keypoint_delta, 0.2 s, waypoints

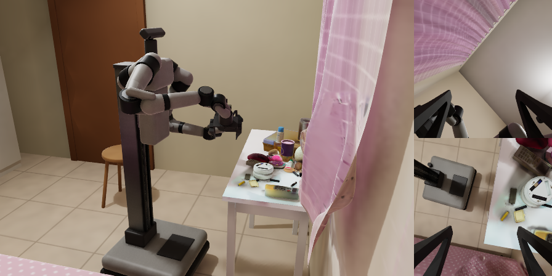R 81 504 1397, 3 91 42, 100 1 -9, 89. L 114 425 1611, 30 -91 -30, -47 -41 78, 89. Base. Camera 728, 0 34 94, 100 0 0

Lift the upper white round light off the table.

R500501500498498500498500501 L500501500500500500501500500 B529504500
